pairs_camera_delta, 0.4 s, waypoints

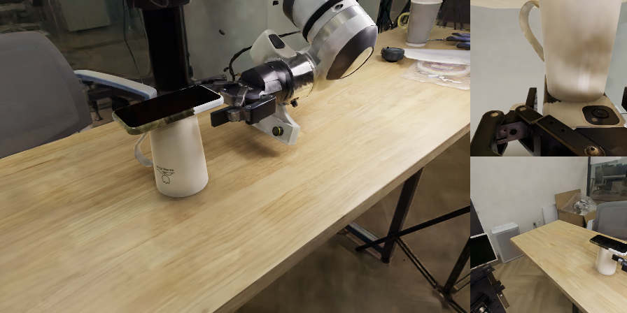R -62 -70 493, -80 37 -48, 60 42 -68, 84. Camera 332, -5 -83 -56

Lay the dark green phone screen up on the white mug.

position x=+38 y=-28 z=+16 rotation rx=-0.3 ry=-0.6 rz=+0.5
